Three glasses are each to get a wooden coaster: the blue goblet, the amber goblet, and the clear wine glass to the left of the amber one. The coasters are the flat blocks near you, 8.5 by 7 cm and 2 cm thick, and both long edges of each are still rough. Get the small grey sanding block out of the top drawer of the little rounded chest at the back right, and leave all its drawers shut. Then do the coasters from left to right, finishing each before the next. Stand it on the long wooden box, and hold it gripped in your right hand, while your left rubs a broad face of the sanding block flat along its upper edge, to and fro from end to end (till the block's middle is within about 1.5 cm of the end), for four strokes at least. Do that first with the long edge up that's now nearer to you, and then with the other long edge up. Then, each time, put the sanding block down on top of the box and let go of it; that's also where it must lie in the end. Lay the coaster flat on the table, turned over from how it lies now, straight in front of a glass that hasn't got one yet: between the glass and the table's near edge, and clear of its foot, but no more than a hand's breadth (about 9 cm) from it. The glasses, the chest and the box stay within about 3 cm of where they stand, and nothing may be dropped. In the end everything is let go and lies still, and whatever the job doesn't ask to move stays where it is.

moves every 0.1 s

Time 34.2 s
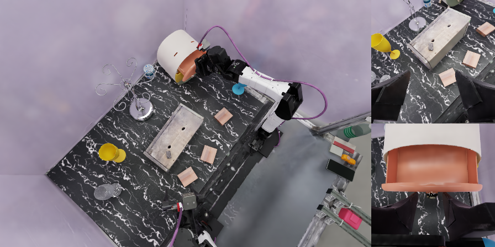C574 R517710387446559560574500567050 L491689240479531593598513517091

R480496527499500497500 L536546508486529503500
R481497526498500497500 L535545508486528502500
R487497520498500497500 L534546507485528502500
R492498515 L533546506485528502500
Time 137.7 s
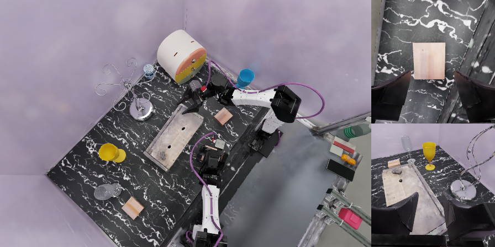C574 R492702326411500455455500589049 L532750277521577561595500468088

L494517500
L497515502
L499511503
L500509504
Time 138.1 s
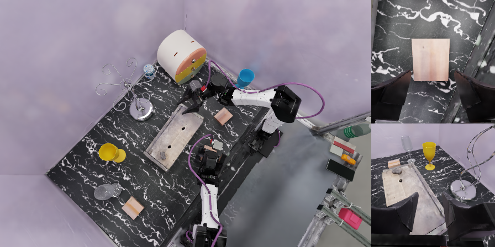C574 R492702326411500455455500589049 L531755276521577560595500468088

L500509504
L500507503
L499507503
L499507503
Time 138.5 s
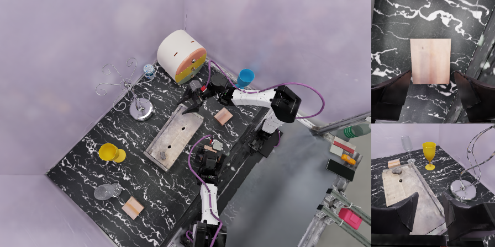C574 R492702326411500455455500589049 L531757276521577561595500468088

L499505502
L499504502
L499501501
L500501502
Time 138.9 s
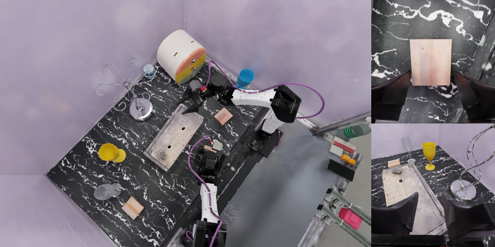C574 R492702326411500455455500589049 L531758277521576561595500468088

hold
hold
hold
hold
